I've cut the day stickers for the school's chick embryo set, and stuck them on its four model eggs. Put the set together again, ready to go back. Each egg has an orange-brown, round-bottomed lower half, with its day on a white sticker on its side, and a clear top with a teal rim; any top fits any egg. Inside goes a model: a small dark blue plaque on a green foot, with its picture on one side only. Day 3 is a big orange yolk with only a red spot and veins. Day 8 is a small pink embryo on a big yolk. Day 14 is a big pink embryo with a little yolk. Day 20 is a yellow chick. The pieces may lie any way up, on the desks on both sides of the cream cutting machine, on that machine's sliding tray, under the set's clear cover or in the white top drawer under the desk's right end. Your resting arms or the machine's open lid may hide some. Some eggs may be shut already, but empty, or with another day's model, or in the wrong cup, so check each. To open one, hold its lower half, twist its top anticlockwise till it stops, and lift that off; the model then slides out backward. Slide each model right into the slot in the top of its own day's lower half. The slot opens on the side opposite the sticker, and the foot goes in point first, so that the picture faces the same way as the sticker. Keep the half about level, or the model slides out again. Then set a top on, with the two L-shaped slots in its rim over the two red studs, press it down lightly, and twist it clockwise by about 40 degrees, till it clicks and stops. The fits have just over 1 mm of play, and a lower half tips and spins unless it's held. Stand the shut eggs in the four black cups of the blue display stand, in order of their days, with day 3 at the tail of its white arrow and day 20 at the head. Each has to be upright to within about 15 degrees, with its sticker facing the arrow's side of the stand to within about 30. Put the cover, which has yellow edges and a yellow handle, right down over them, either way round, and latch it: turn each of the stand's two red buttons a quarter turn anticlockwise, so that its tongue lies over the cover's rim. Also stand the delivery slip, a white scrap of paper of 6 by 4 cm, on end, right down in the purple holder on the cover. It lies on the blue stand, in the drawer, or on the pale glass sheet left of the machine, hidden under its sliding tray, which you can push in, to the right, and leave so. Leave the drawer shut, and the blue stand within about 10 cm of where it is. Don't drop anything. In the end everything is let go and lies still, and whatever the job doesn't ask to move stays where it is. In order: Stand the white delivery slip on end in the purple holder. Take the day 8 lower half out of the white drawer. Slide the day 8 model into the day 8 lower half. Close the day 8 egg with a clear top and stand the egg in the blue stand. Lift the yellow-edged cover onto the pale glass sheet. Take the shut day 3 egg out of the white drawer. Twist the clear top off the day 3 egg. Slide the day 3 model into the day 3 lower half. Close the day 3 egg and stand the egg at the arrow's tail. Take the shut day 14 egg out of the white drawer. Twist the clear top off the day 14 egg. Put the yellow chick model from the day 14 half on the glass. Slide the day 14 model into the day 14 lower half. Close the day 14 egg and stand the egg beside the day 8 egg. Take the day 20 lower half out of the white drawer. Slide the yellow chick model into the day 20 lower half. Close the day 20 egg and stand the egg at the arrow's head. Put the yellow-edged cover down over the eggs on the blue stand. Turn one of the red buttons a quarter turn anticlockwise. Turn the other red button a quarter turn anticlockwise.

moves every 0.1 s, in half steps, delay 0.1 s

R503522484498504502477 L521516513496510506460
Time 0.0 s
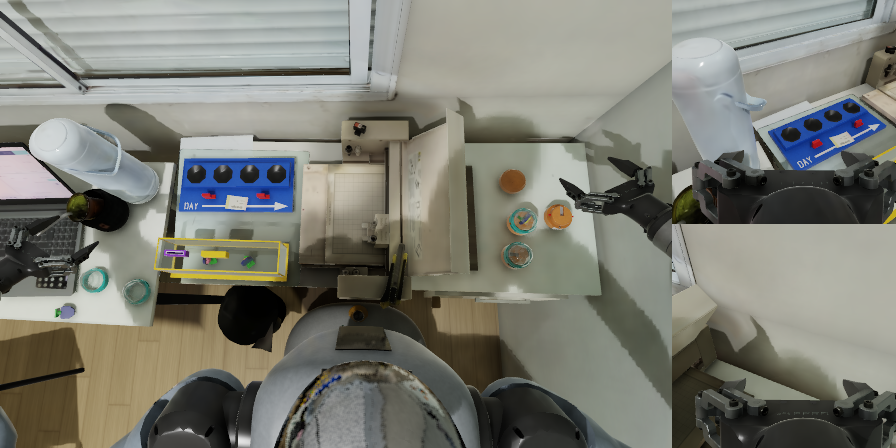C576 R610683321469556577592498539103e627646172 L358686294541559569585501448104e376658169

R508542468498506502478 L542534527491520513460
R506546466498506502483 L546534529491522513460e472456524
R506546466498506502495e486474469 L546534527493522514472e472450526
R506548462496508502500e484468467 L548542527491524515484
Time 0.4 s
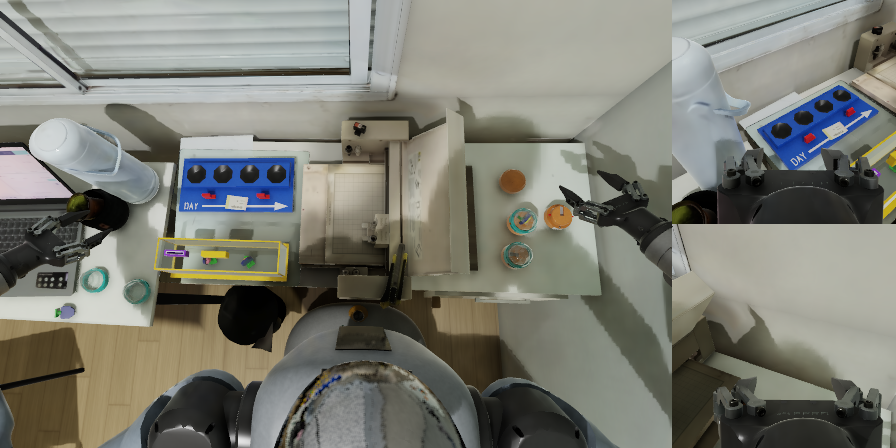C576 R611690316471556577594500535082e624646168 L365691299544565561579505438060e372654173

R506544466494506502500 L545534523491522511493
R502540466498506502500 L545532525491522511500
R506544460500506502500 L546536529491526513500
R506540464e481486475 L541530525493522512500e477466545
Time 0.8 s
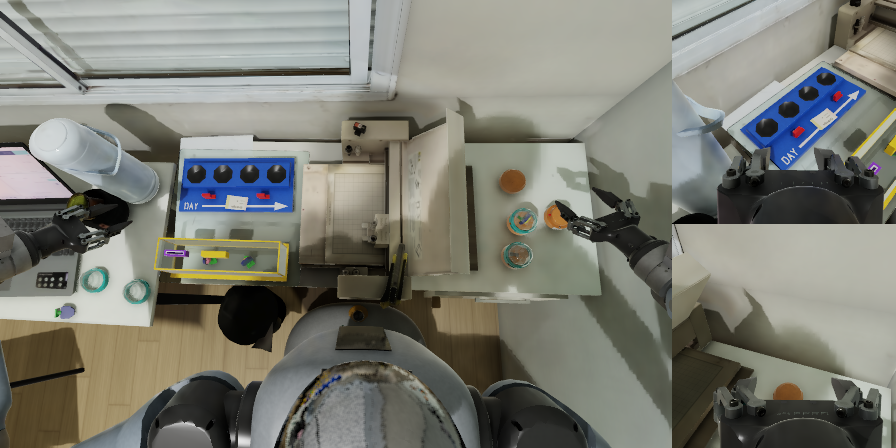C576 R613698309474557578595501531082e621643162 L374698305547573550567508426049e367648181

R504536466498504502500e483484477 L539530522493522512500e479466547
R507542458498506502500 L546534527493526514500
R504534464 L539526524495522510500
R504532464500504500500 L537530520494522508500
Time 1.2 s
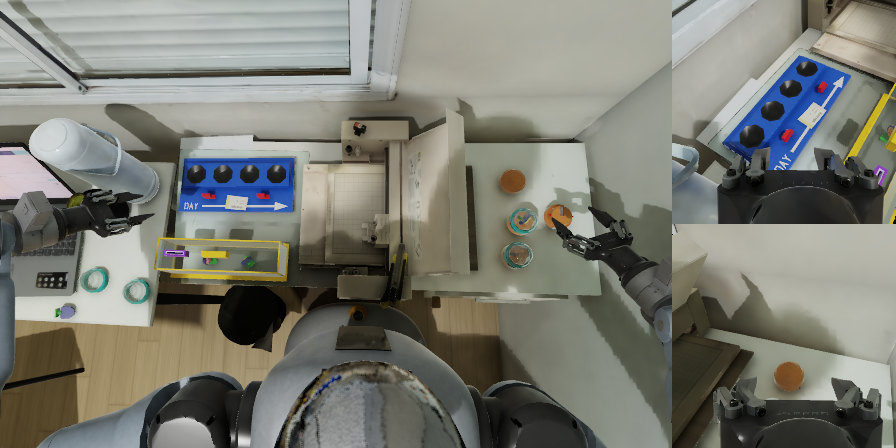C576 R614706302476558578596503528082e616641157 L383704310548579539553510416049e362642192

R505538458 L541538525491528511500
R504534464500504502500 L535528520493522510500
R506532466 L531530518493522510500
R508540460502504500500 L537538524493528512500
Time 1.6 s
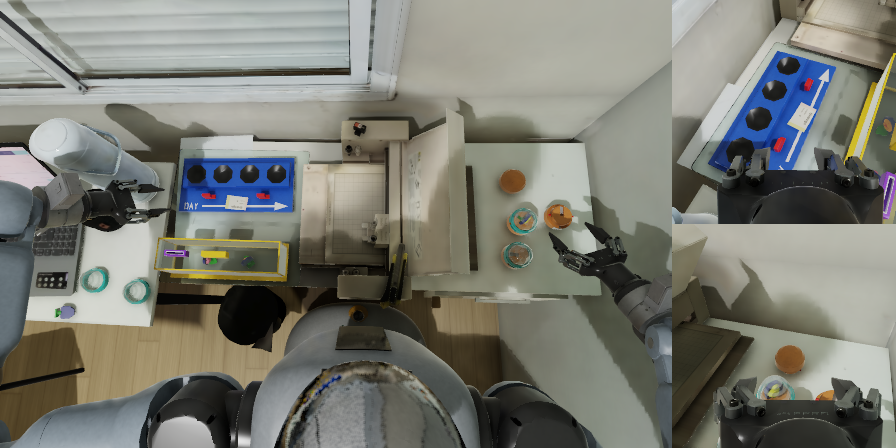C576 R615712295477557579597503526082e612641152 L390709315548583528538509408049e359638204

R508534466 L535528520496522508500
R506534468502502500500 L527530518494520508500
R508540462 L533542524491528509500
R508536468 L531528520494524506500
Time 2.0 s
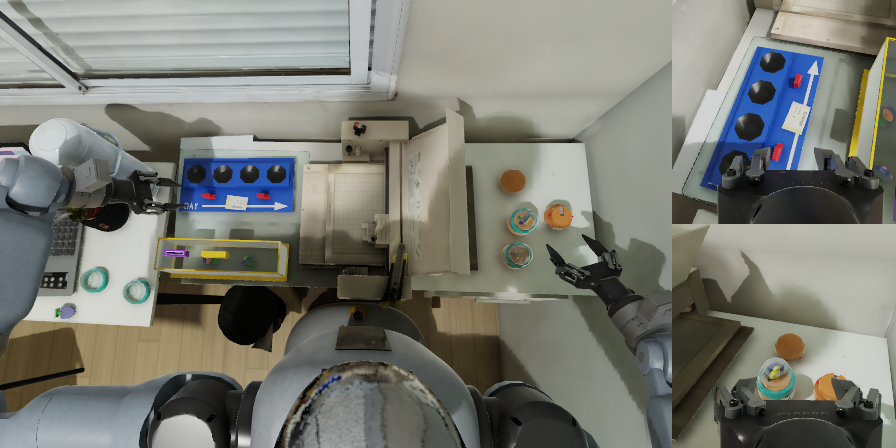C576 R616718289478555581597502525082e609641149 L397716319546587516520507402049e359635217

R510534475502502500500 L521534513494522506500
R508540470506500500500 L525544518494528508500
R508536472 L527532514496522506500
R509530481502502500500 L514532505496516504500
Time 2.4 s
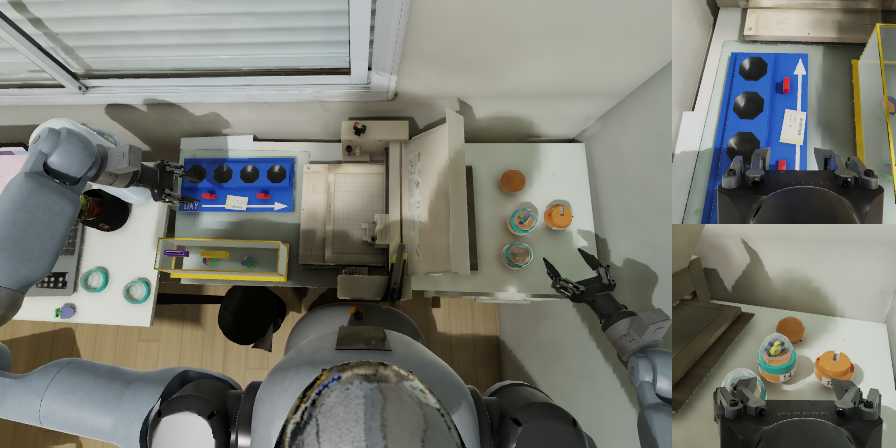C576 R617726283478553582597502525082e607642147 L404722323545589504501504400049e360633233

R507530484 L510540503494518504500
R507536478502502500500 L518540503494520504500
R507522486 L506526502496512504500
R505518488 L502524500498506502500
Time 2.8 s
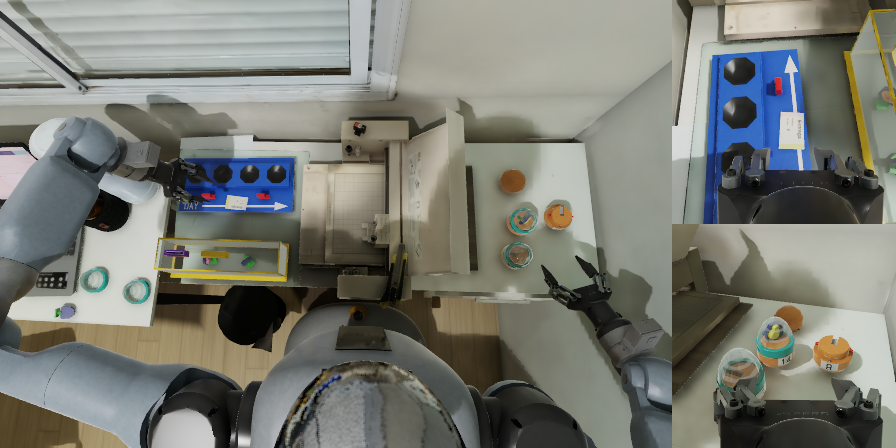C576 R618731280479552583597501524082e606644147 L408728324543590496489501401049e363632242

R504516492502500498500 L502522500
R503518490 L502522496
R504514492 L502518498
R504512494 L504516498
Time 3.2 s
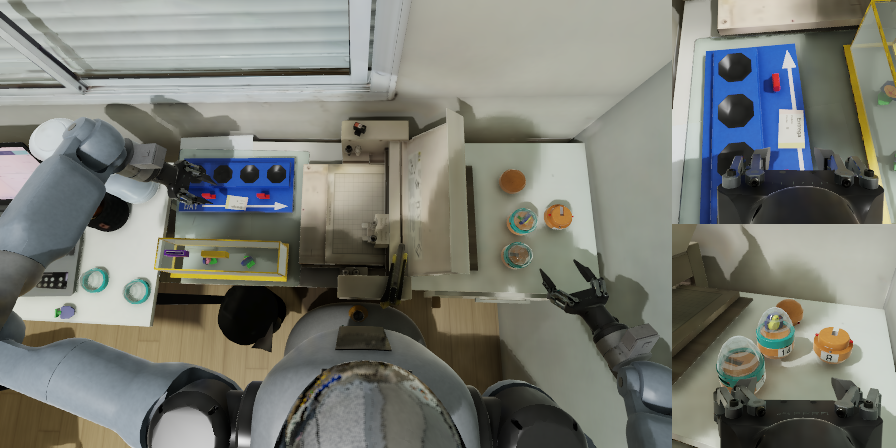C576 R618734278479551583597500524082e605645147 L408732324542590495487501401049e363633244

R504510494502500500500 L504514498
R502512494 L502514498
R502512492 L504514498
R502508496 L502510498
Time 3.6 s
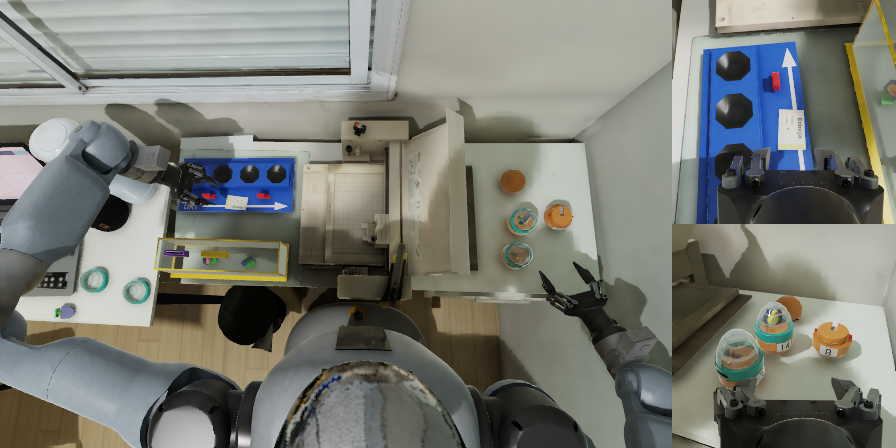C576 R619737277479550584597500524082e605646147 L409735324542590495487501401049e364633245

R502504498 L500506498e502490506
Le502490504
hold
hold
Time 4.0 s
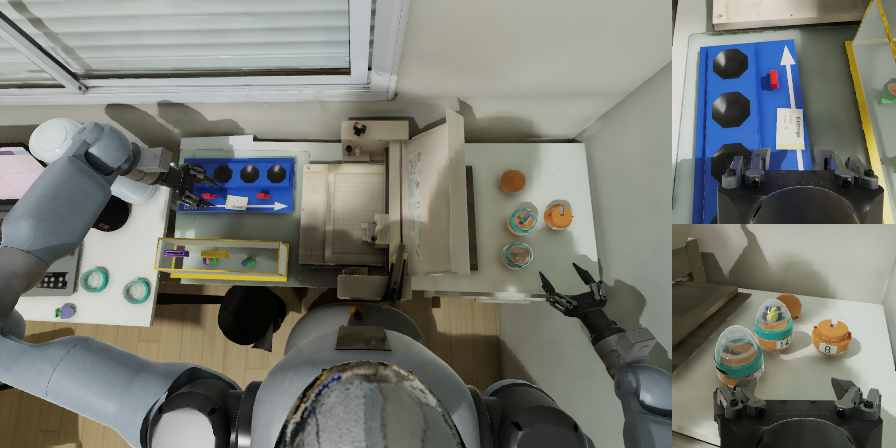C576 R619737277479551584597500524082e605647147 L409736324542591495487500401049e364632246

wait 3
L502504502
L504508500
L504512498
L504516496
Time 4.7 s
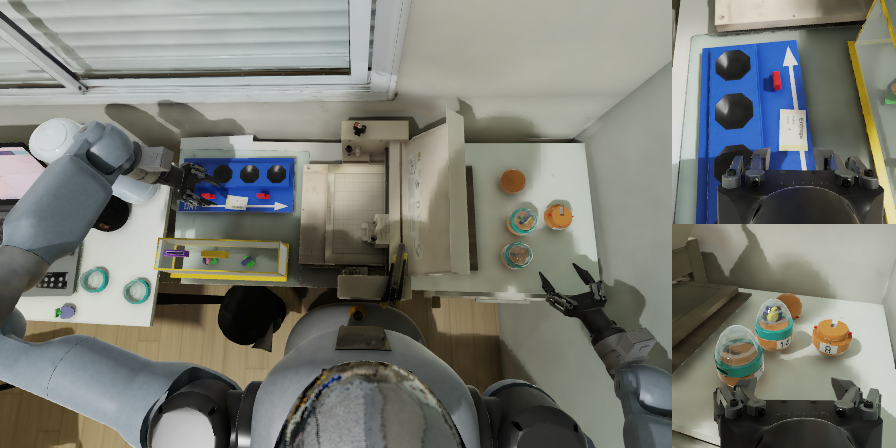C576 R619737277479551584597500524082e605647147 L410736325542591495487501401049e364632246

L506514496
L506514496
L504514496
L506514494
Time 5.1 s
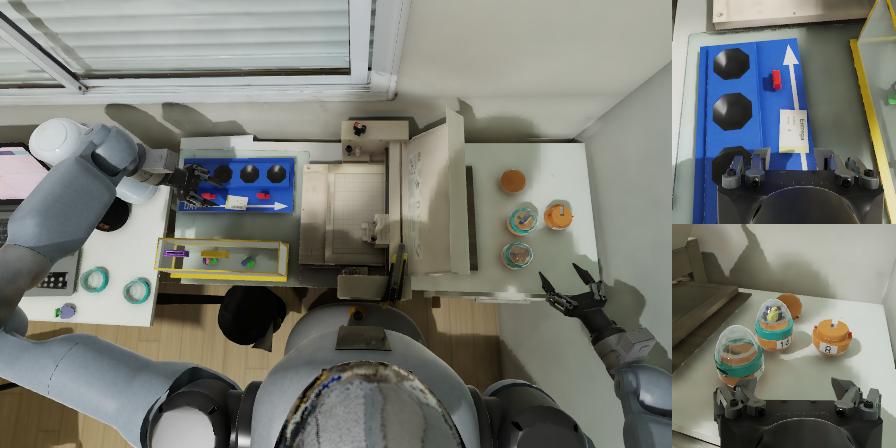C576 R619737277479551584597500524082e605647147 L411738325542591495487501401049e364633247

L506514496
L506514496
L506514494
L506514494
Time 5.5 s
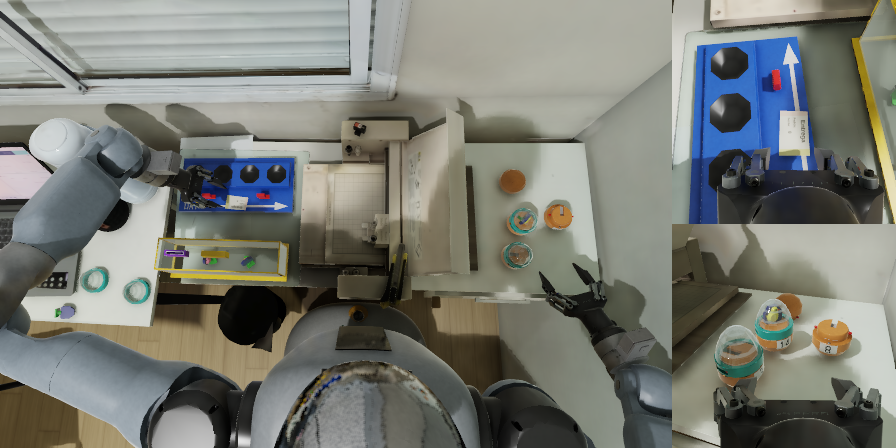C576 R619737277479551584597500524082e605647147 L412741324542591495487501401049e365633248

L508514494
L508512494
L506512494
L506514494
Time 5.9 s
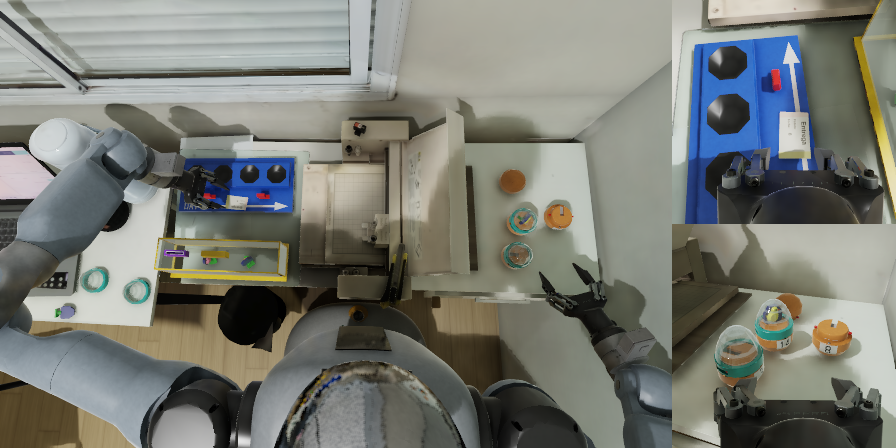C576 R619737277479551584597500524082e605647147 L413743324542591495487501401049e365634249

L508514494
L508514494
L506512494
L502512494
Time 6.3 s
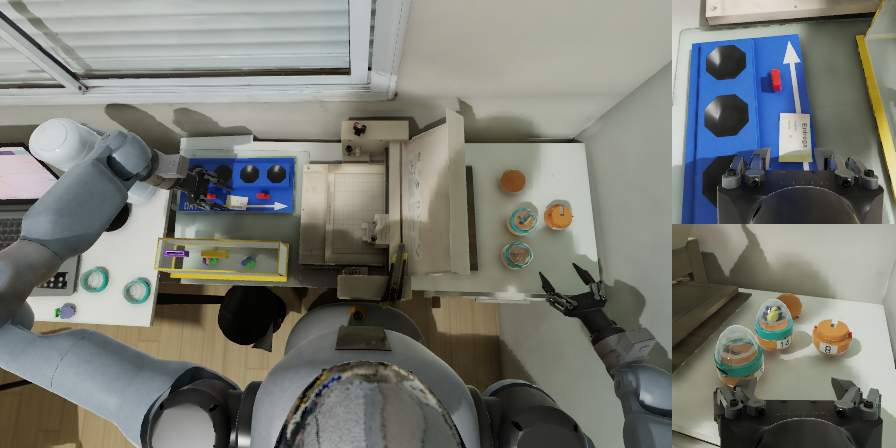C576 R619737277479551584597500524082e605647147 L414745324542591495487501401049e365634250

L500510496
L500508496
L498508498
L498508498
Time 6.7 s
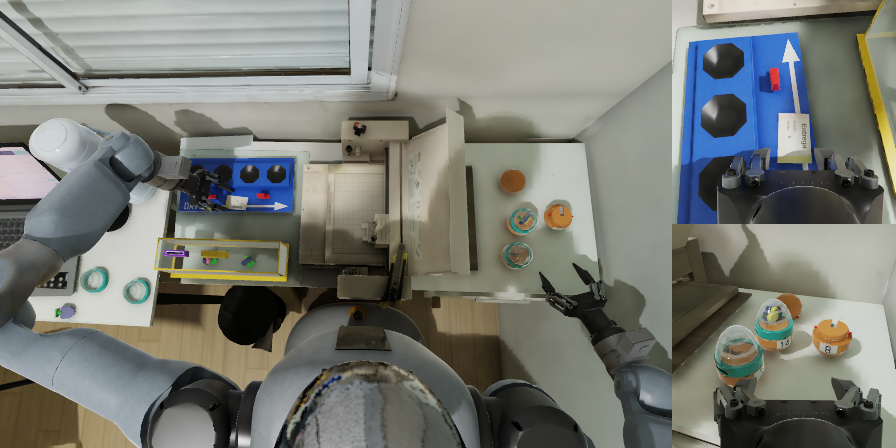C576 R619737277479551584597500524082e605647147 L415746324542591495487501401049e366634250

L498508498
L500508498
L500508496
L500500500
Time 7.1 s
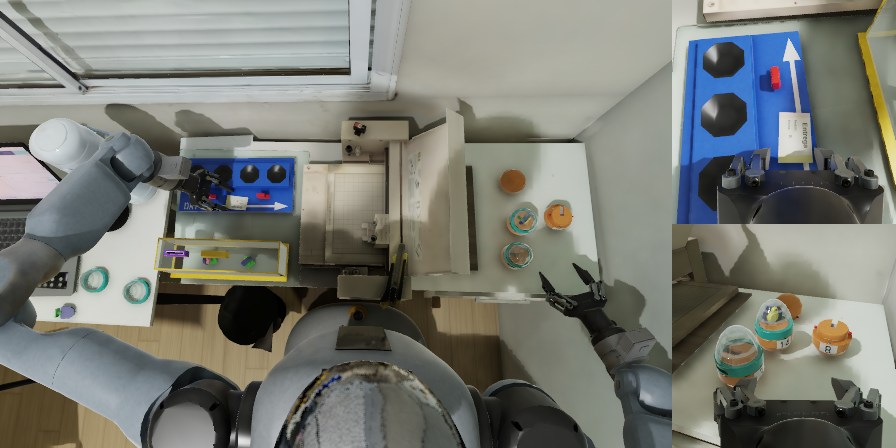C576 R619737277479551584597500524082e605647147 L415747324542590495487501401049e366635251

hold
L500498500
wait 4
L498500498500500500495
L500504498500500500495
L500504498500500500495
L500504498500500500495
L500504498500500500495
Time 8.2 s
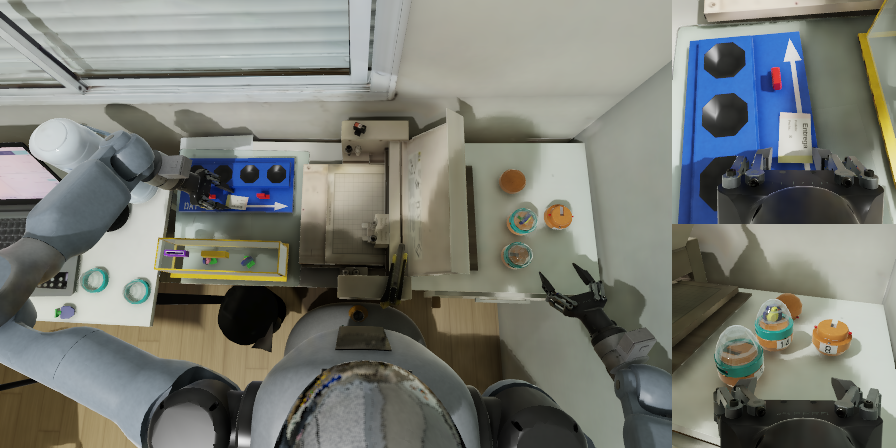C576 R619737277479551584597500524082e605647147 L415746324542591495487501401043e366634251

L500504498500500500495
L500502498500500500495
L500502498500500500495
L500502498500500500495
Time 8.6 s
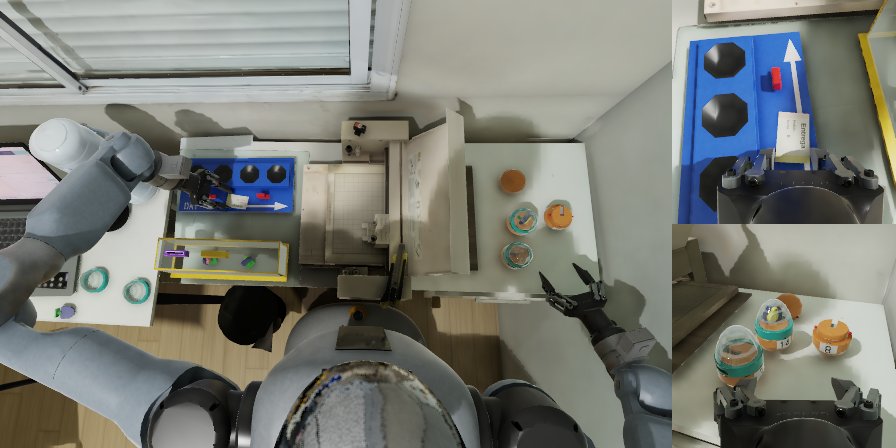C576 R619737277479551584597500524082e605647147 L415746324542590495487501401038e366634251

L500502498500500500495
L500502498500500500495
L500502498500500500495
L498502498500500500509
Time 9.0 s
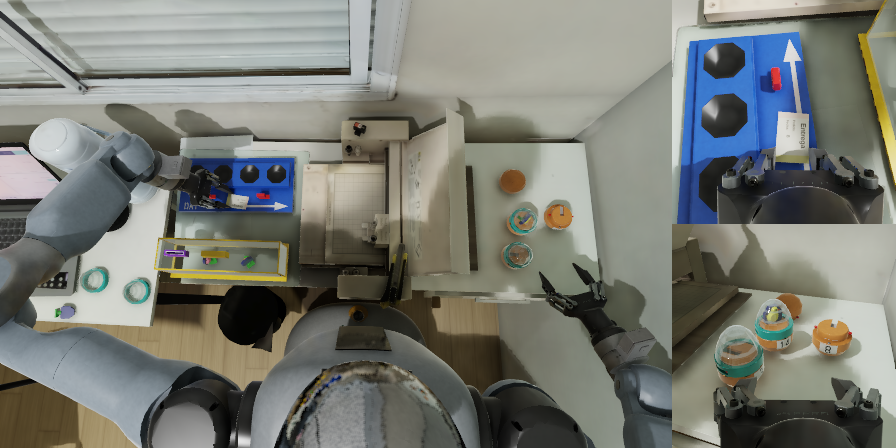C576 R619737277479551584597500524082e605647147 L415746324542590495487501401036e366634251

L498502498
hold
hold
L498500500
L500500500
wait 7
L500470500
L500442500502502500500
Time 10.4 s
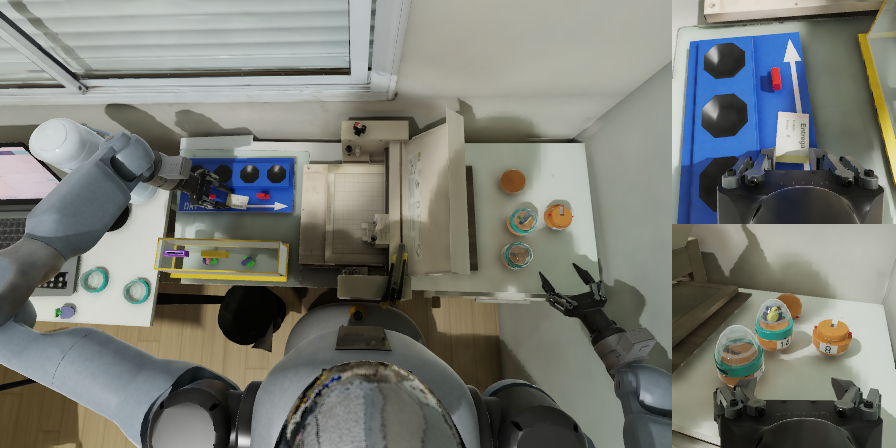C576 R619737277479551584597500524082e605647147 L415746324542590495487500401037e365634249

L498432502520510501500
L496440500532516504500
L497450486534518504500
L499452484534520504500
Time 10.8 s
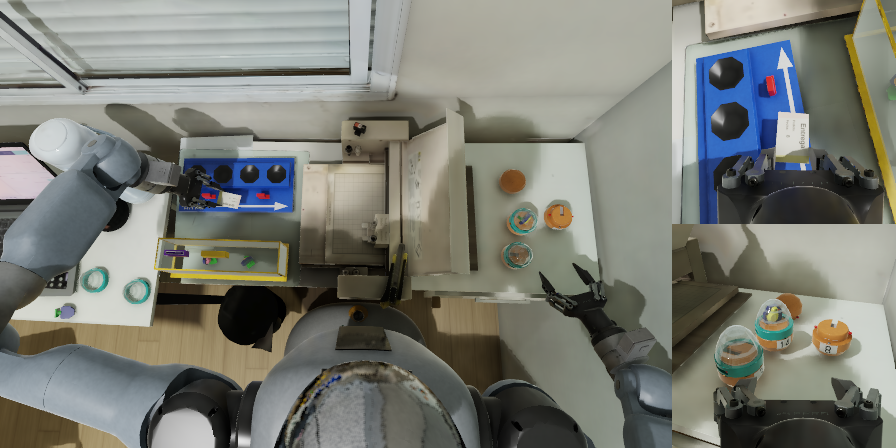C576 R619737277479551584597500524082e605647147 L412736323539592504480513403037e362633238

L493458476534520506500
L491460475534520508500
L493460476533520510500
L493458478533520510500
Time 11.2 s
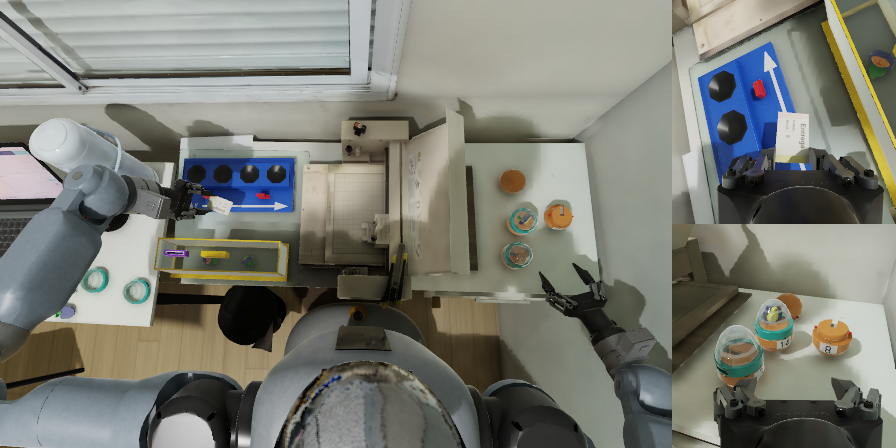C576 R619737277479551584597500524082e605647147 L409729318535591521466533412037e359635219

L495458476531520512500
L493458478531520512500
L497456480531520514500
L493458480531518516500
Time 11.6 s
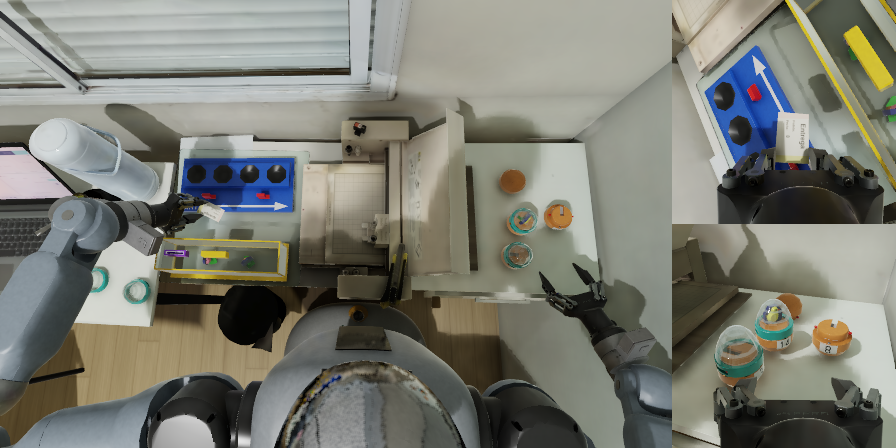C576 R619737277479551584597500524082e605647147 L406723312531588536451547427037e360639199

L497456480531520516500
L493458480531518516500
L493458480529518518500
L493460480529518520500
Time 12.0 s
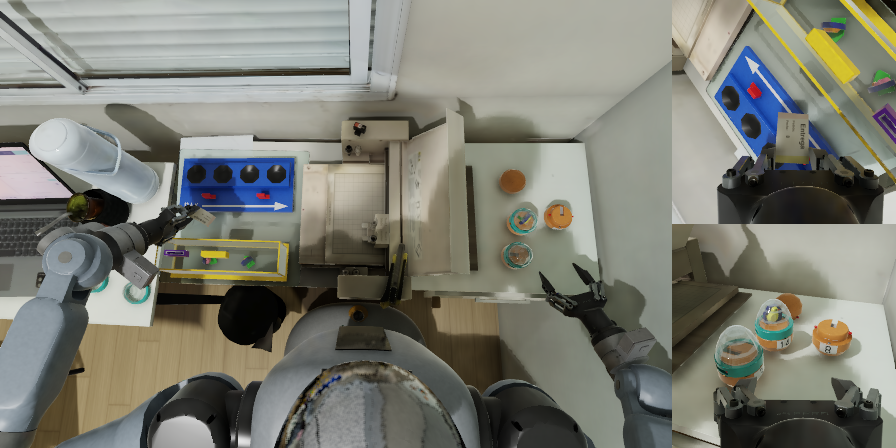C576 R619737277479551584597500524082e605647147 L403716308526582551436554445037e366644182

L493458482529518522500
L493460478527516522500
L493460480527516522500e546490429
L491462479527516522500e548476431
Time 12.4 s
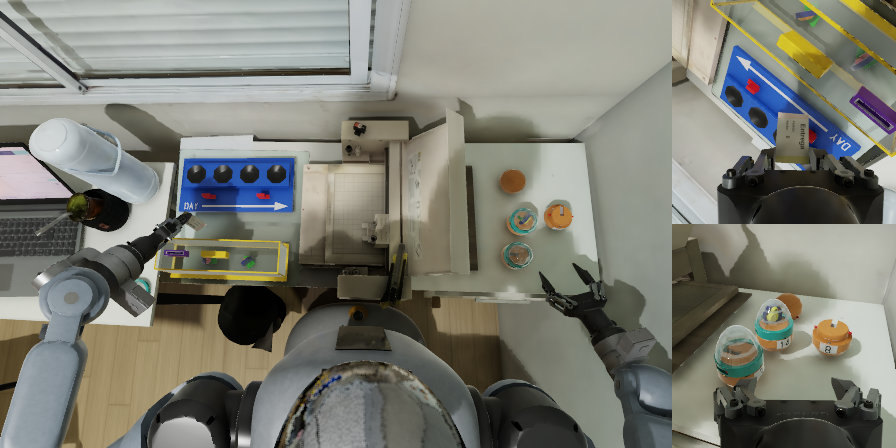C576 R619737277479551584597500524082e605647147 L401707303520573565420551467037e377648164

L486470473524514526500
L486470471524514526500
L490472471522514525500e558466439
L488474471522512525500e553444445
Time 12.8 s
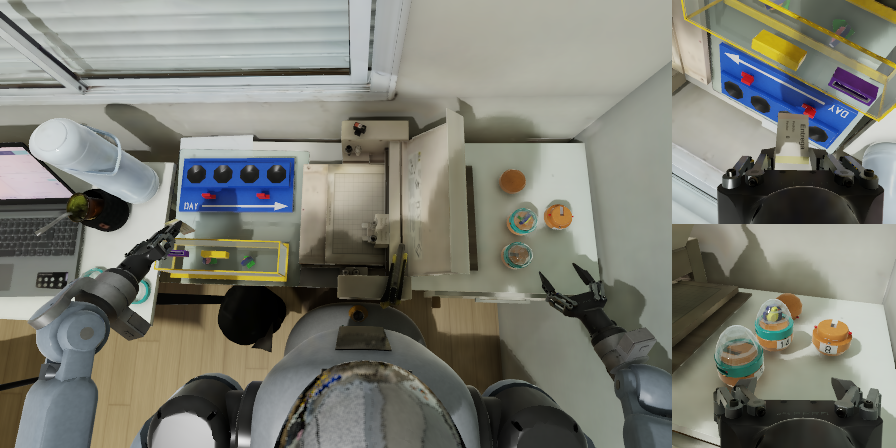C576 R619737277479551584597500524082e605647147 L398702298515565574410541483037e387645152

L484482467522512527500
L482486467522510527500
L484492465520510527500e565476456
L484496465520510529500e562474464
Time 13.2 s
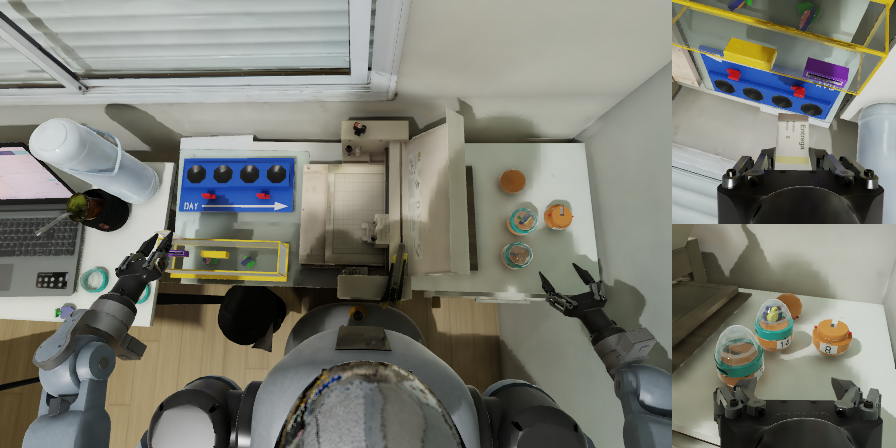C576 R619737277479551584597500524082e605647147 L395698292510554583403523497037e399638142

L484508469520508529500
L485516475519506525500
L487516483511502515500
L488516493506498506500
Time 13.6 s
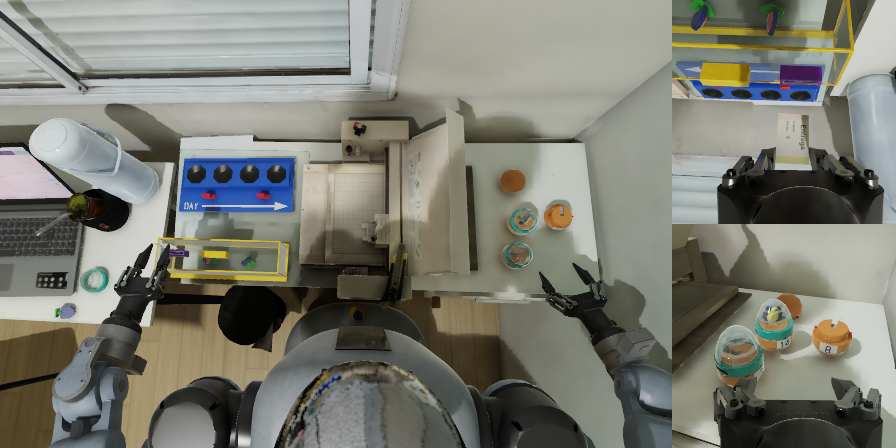C576 R619737277479551584597500524082e605647147 L393700286506545589400503505037e409636136

L492514500
L494514500502498502500
L494512502
L494512502
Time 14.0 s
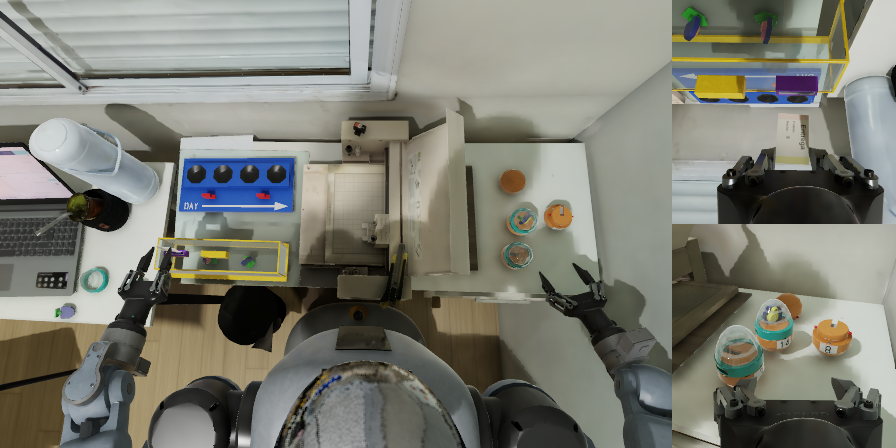C576 R619737277479551584597500524082e605647147 L392703285505543590400501505037e410637136

L492512502502500502500
L492512502
L494508502
L496502502
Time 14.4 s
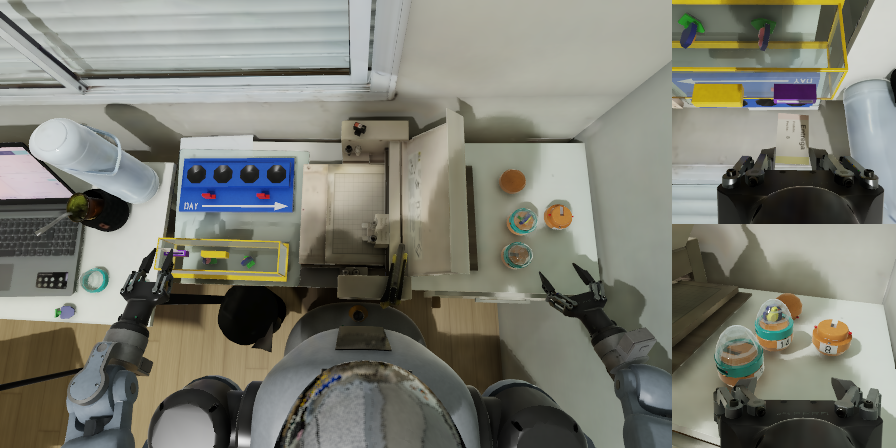C576 R619737277479551584597500524082e605647147 L392705285505543590400500505037e410638136

L496500504
L496500504
L494498504
L496498502
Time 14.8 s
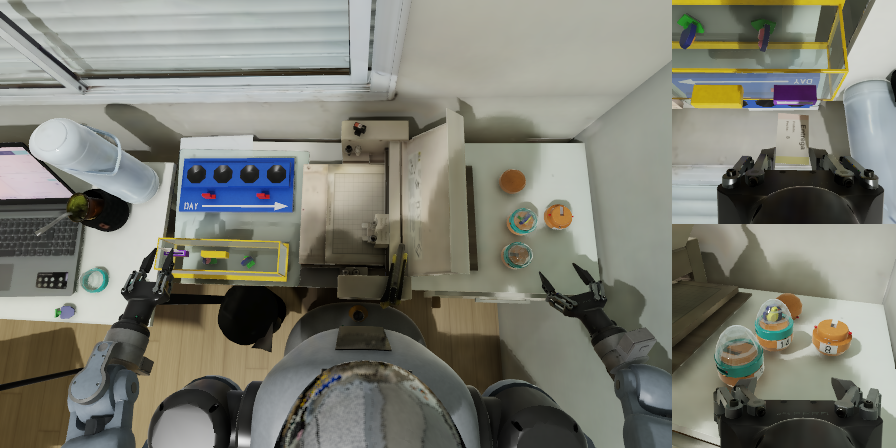C576 R619737277479551584597500524082e605647147 L392706285505543590400500505037e409638136

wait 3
L498504500
L496508498502500502500
L498512496
L498514496
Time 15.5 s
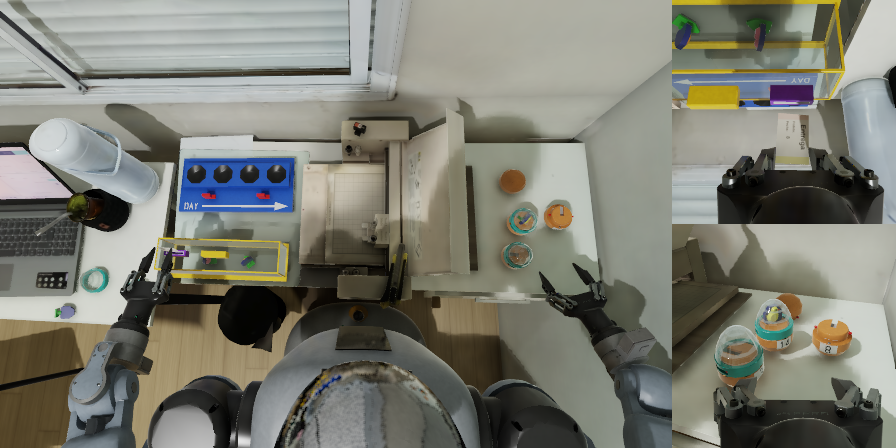C576 R619737277479551584597500524082e605647147 L391706285504542591400499505037e409639136

L498514496
L500514498
L502512498
L502512498
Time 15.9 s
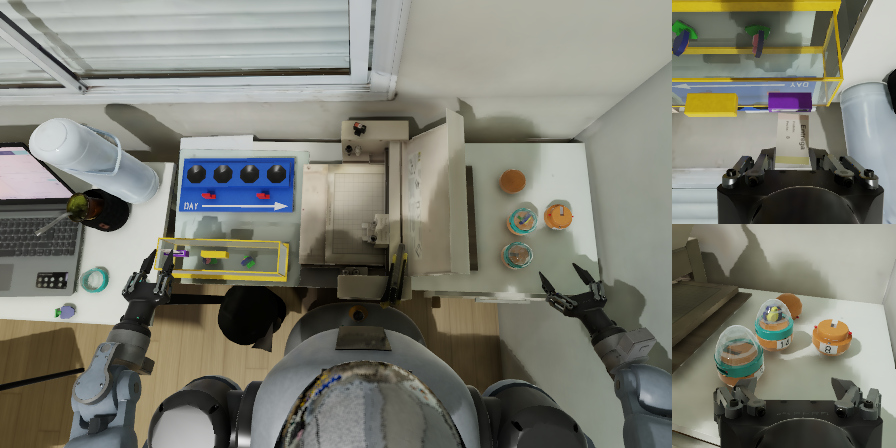C576 R619737277479551584597500524082e605647147 L391708285504542591400499505037e409640136

L502510498
L502510500
L502510500
L502508500
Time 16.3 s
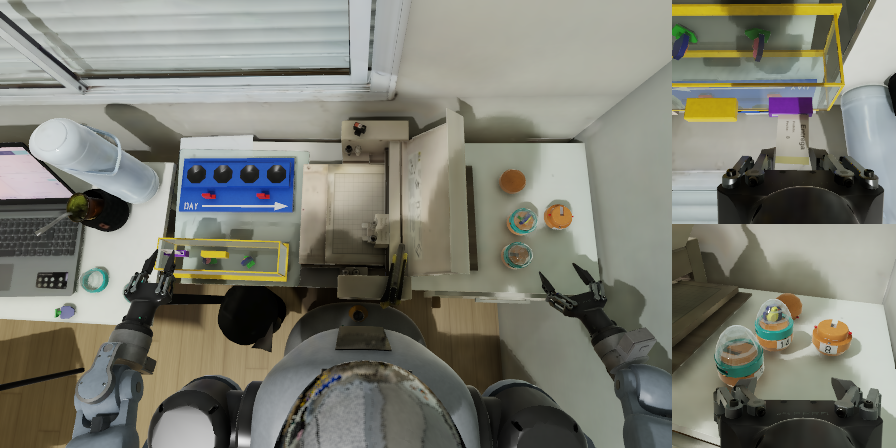C576 R619737277479551584597500524082e605647147 L391710285504542591400499505037e409641137

L500512498
L500518496
L500518496
L502512498
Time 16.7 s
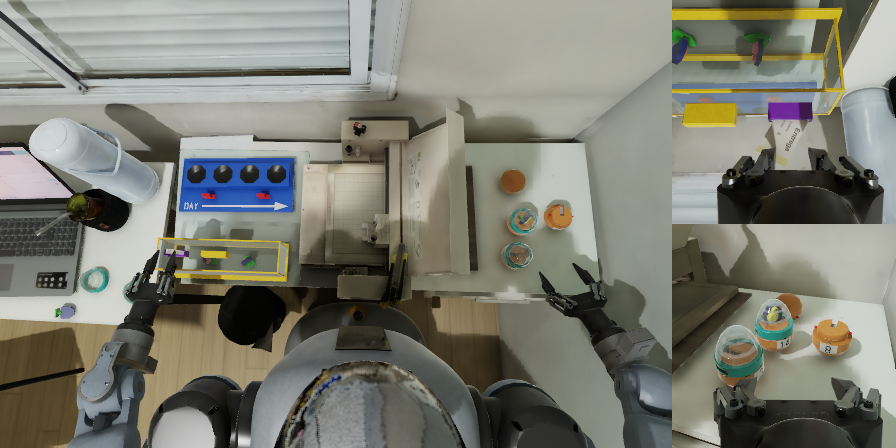C576 R619737277479551584597500524082e605647147 L391712285504542591400499505036e408642137

L502512500
L502510498
L502506498
hold
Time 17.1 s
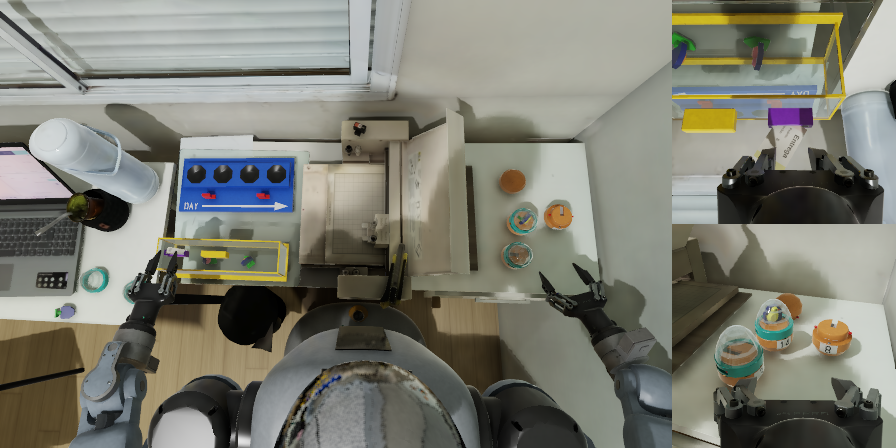C576 R619737277479551584597500524082e605647147 L391713285504542591400499505036e408642137

hold
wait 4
L500500492500500500515
L499500484500500500515
L503500486499500516511
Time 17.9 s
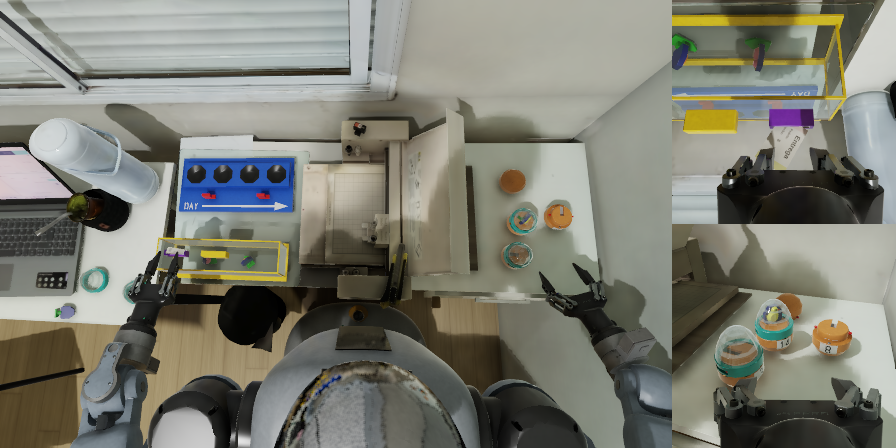C576 R619737277479551584597500524082e605647147 L391713284504541591400499505047e409642136

L506498492500500532500
L520490497502502534500
L522490497502500534500
L520492499502500532500
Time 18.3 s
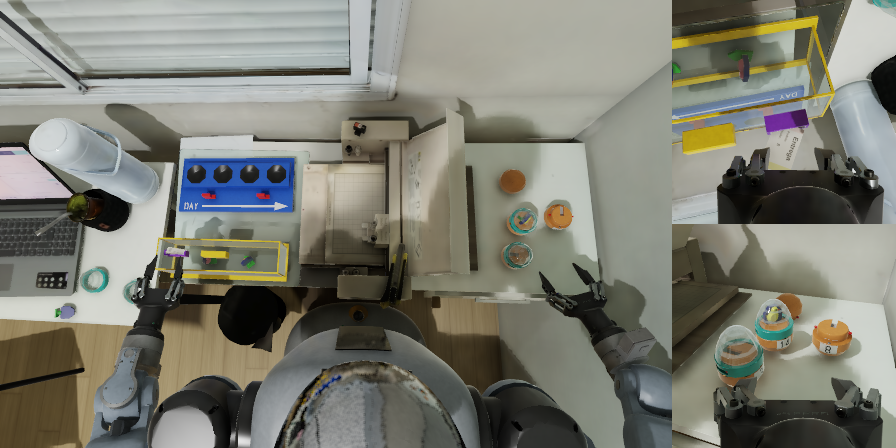C576 R619737277479551584597500524082e605647147 L391713282494541591403477505050e412640135

L520490501502502530500e492480502
L512492501503500520500e477472509
L518496499501502520500
L516496499500502528500
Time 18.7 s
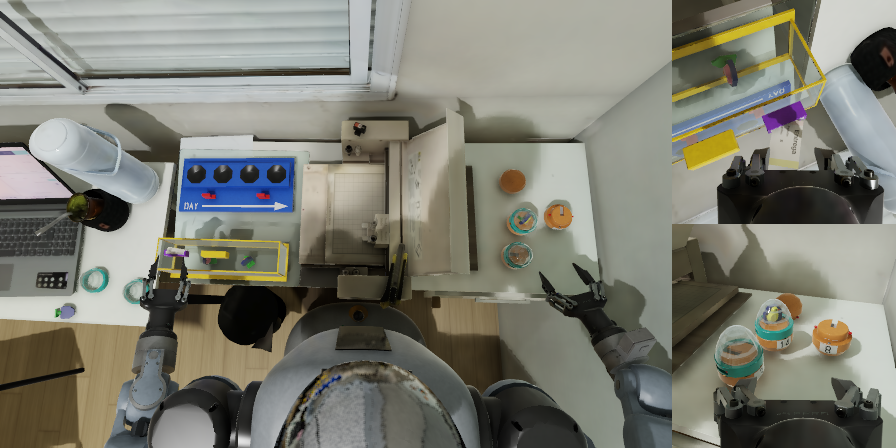C576 R619737277479551584597500524082e605647147 L393712282486538591410458504050e411637135

L512496499501500520500e421442539
L514502499500502506500e438454532
L510504499
hold
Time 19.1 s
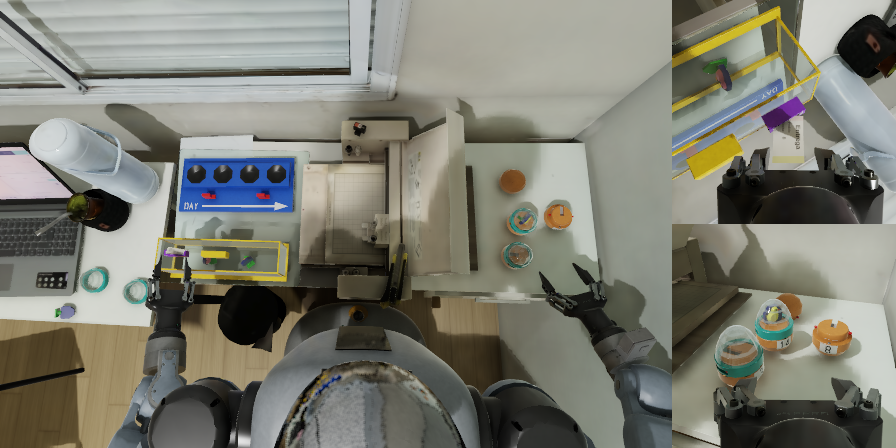C576 R619737277479551584597500524082e605647147 L395711282482536592415447504050e402631140

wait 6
L502500508
L501502514500500502500
L501500512e465496522
L503500510e458486528
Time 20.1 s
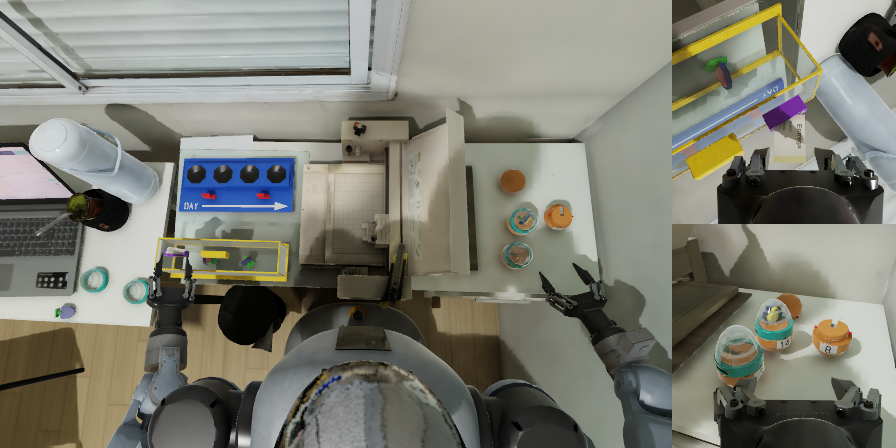C576 R619737277479551584597500524082e605647147 L395711284482535592415447503050e400631141

L506504508
L501504510
L499502512e471496522
L499500512e464492528
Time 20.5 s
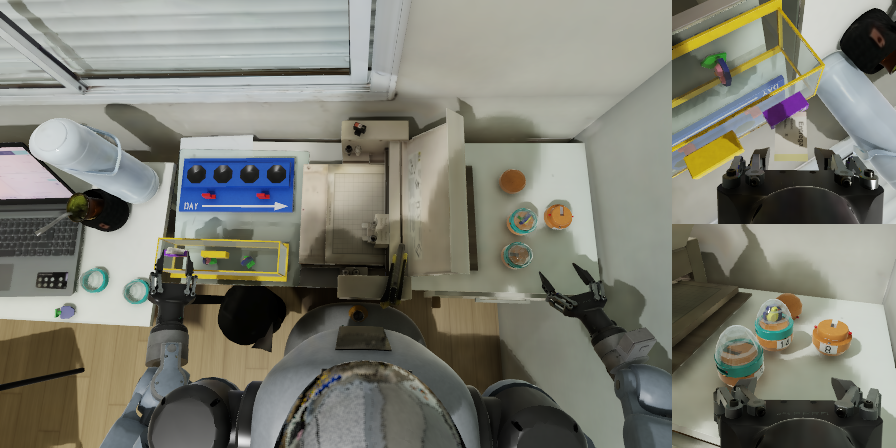C576 R619737277479551584597500524082e605647147 L396711285482535592415447504050e395630145

L502502504
hold
hold
hold
